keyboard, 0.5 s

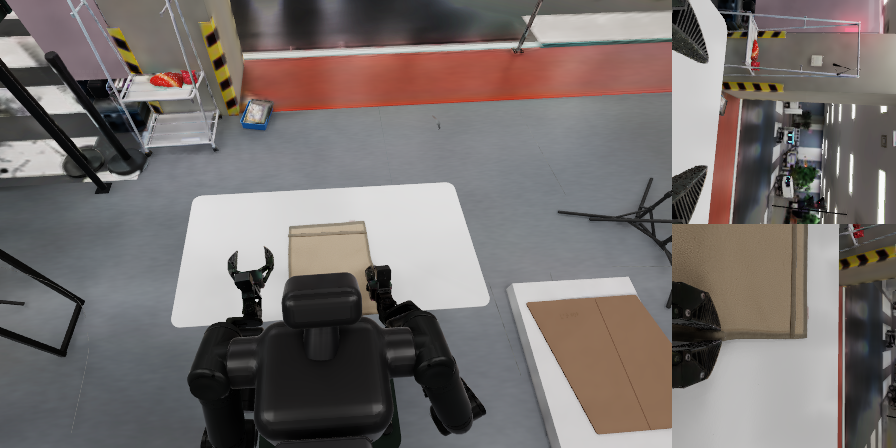R 149 1254 589, -9 52 85, 99 0 11, 9. L -302 1109 611, -16 3 99, 99 -5 16, 93. Camera 1284, 0 84 53, 100 0 0

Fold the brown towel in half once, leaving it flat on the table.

R> a65 r100 s8 x9
